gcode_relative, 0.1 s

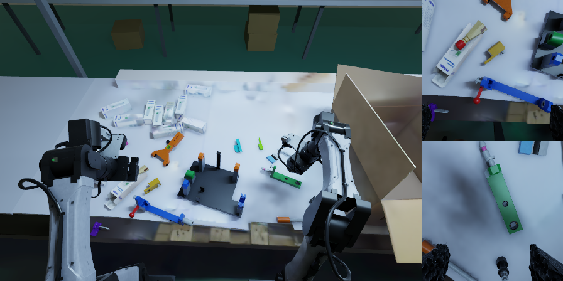R 392 -300 184, 19 12 -97, 69 -73 4, 64. L 271 279 310, 46 0 -89, 2 -100 1, 94. Camera -53 -8 872, 62 3 -78, 4 -100 -1

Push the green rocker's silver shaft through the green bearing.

T1 G91 G1 X4.5 Y-0.5 Z-12.2 A0.1 B0.4 C2.4 S63.9
